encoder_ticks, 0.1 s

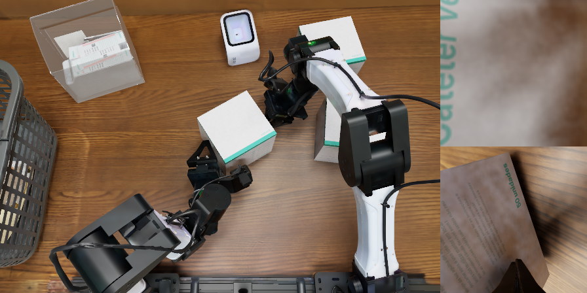R joints 14 136 108 -75 -36 0, 377 -57 65, -29 52 -81, 10 -82 -56, 0. L joints -49 101 15 59 -44 62, 302 80 81, 95 -3 -32, -32 -18 -93, 62. Camera 30 24 915, 33 3 -94, -1 -100 -4
2203,3590,3275,1190,1644,2049,0,1494,3196,2224,2723,1550,2748,62

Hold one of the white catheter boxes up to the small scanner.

2226,3552,3298,1156,1565,2043,0,1482,3113,2266,2658,1617,2751,62
